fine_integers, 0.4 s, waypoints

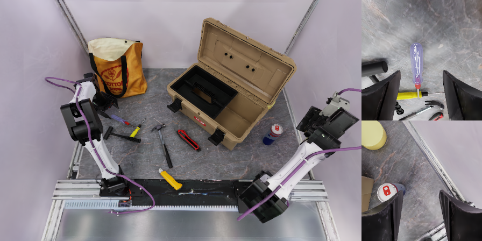R 199 -476 250, 69 -42 -59, -52 -86 -1, 56. L 384 409 59, 14 4 -99, 88 -46 11, 61. Camera -166 9 954, 49 3 -87, 1 -100 -3
19904,-47586,24997,25087,-7051,12789,5558,38444,40894,5899,26441,16073,2123,6064

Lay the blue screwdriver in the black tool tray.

19904,-47586,24996,25087,-7051,12789,5674,37655,40490,3016,26509,15964,1817,5986
